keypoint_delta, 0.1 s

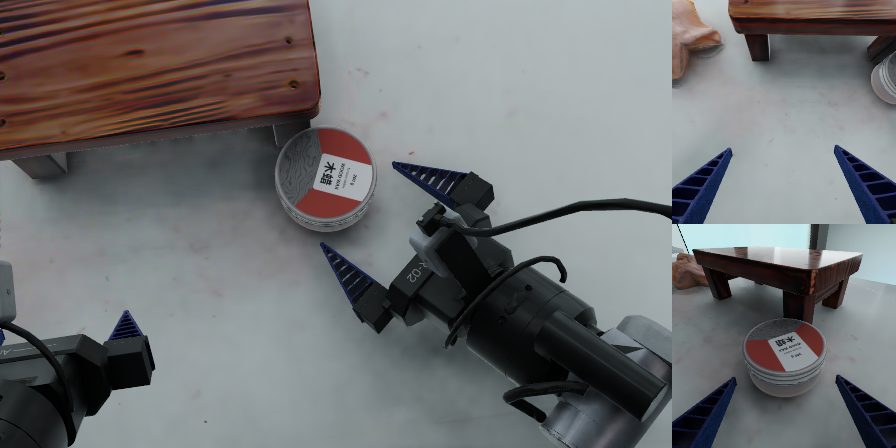R 27 828 216, -72 29 63, 65 -1 76, 102. L -223 737 92, -4 80 59, 99 -6 14, 103. Camera 857, 0 97 24, 100 0 0

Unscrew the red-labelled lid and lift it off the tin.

R488505510497500496502500504 L500500500
